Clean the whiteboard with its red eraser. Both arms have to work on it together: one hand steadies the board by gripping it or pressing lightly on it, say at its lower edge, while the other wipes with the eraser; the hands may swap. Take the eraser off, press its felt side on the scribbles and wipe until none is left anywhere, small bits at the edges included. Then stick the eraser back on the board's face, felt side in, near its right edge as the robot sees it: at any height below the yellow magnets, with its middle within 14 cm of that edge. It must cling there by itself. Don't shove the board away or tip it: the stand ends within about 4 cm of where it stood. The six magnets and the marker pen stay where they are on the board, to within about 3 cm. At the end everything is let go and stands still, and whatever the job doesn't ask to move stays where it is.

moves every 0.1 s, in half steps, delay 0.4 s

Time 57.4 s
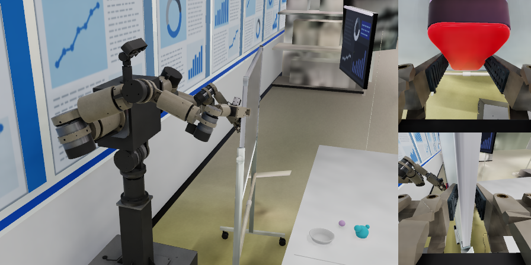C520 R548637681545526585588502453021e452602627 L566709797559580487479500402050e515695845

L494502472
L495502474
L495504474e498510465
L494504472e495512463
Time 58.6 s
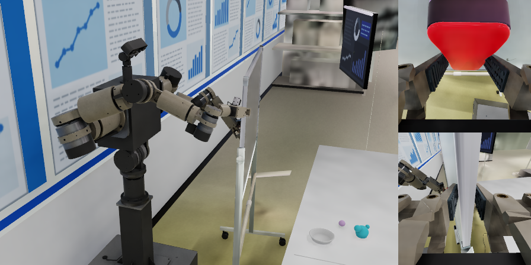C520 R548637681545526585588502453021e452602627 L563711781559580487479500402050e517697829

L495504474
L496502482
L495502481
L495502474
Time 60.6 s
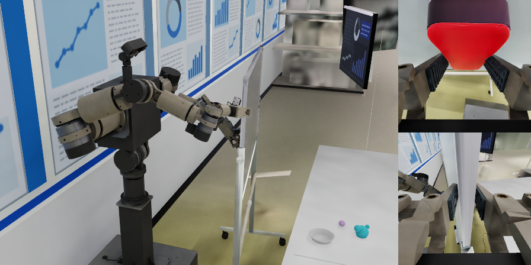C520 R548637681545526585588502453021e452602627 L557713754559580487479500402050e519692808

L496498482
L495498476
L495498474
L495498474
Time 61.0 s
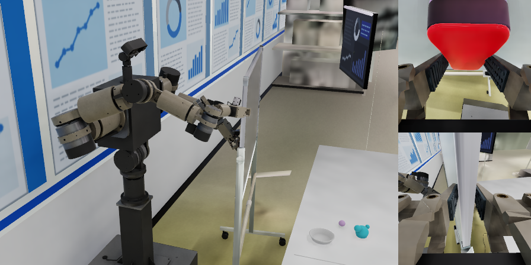C520 R548637681545526585588502453021e452602627 L556713748559580487479500402050e520690804

L494496472e506482483
L494496472e506482483
L495496474
L495498474
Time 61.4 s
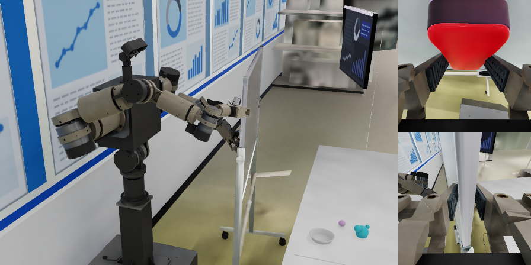C520 R548637681545526585588502453021e452602627 L555713743559580487479500402050e520688800

L497498482
L496498482
L495498476
L495496474
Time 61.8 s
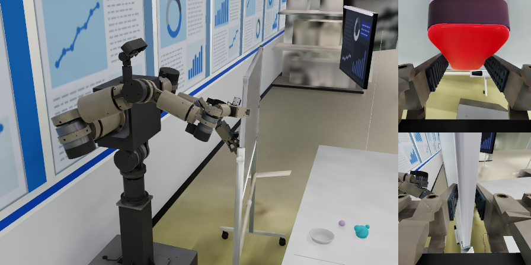C520 R548637681545526585588502453021e452602627 L554712737558580487479500402050e520685796

L495496474
L495498474
L495498474
L494496472
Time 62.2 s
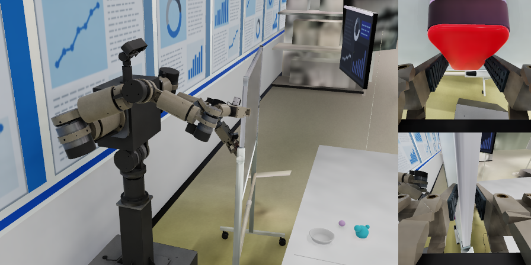C520 R548637681545526585588502453021e452602627 L553711733558580487479500402050e519684792

L494496472
L496498482
L496498482
L495498476
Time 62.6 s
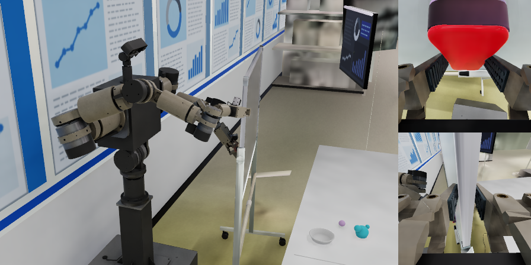C520 R548637681545526585588502453021e452602627 L552711727558580487479500402050e518682787

L495496474
L495496474
L495496474
L495496474
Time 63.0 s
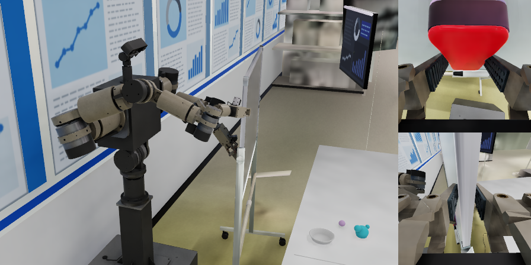C520 R548637681545526585588502453021e452602627 L551710722558580487479500402050e517680783

L495496474
L495498474
L496498482
L496496482
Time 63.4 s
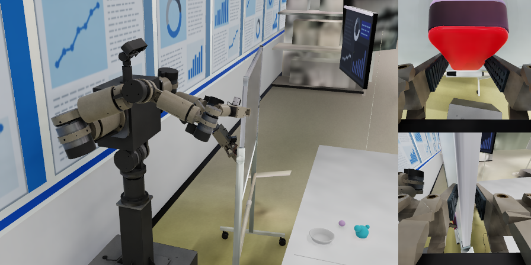C520 R548637681545526585588502453021e452602627 L549709716558580487479500402050e515677779

L495496474
L494496472
L495496474
L495496476
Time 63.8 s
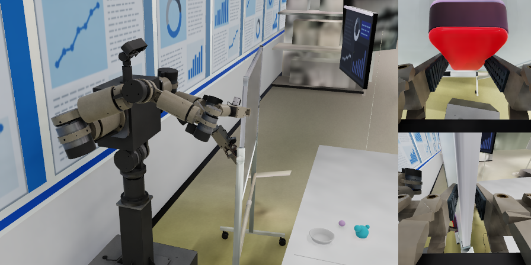C520 R548637681545526585588502453021e452602627 L548709711558580487479500402050e513675775

L496496478
L495496481e483498483
L496498484e482500485
L496500484
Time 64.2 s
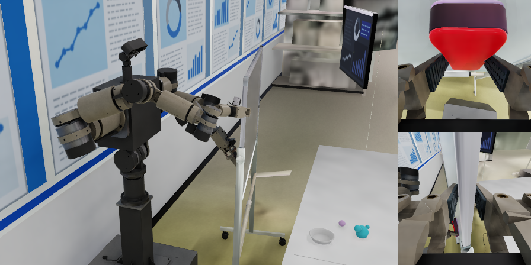C520 R548637681545526585588502453021e452602627 L547708706558580487479500402050e511672771

L496498484
L497498491
L499498492
L498498488
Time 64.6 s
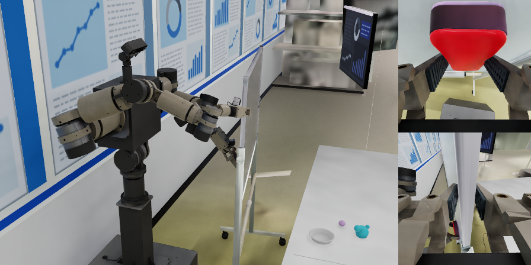C520 R548637681545526585588502453021e452602627 L546708702559580487479500402050e508671767

L497500491497500499500
L499500492
L499500492
L497498493
